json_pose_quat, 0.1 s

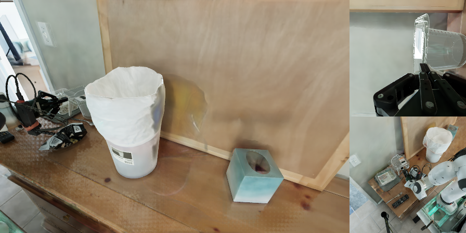R 464 158 136, 99 -16 -5, -5 -2 -100, 2. Camera 75 -559 525, 75 34 -56, 44 -90 5
{"arm": {"position": [0.464, 0.158, 0.136], "rotation": [0.441, -0.476, 0.545, -0.531], "gripper": 0.002}}

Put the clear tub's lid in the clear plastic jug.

{"arm": {"position": [0.464, 0.162, 0.127], "rotation": [0.460, -0.472, 0.540, -0.524], "gripper": 0.000}}
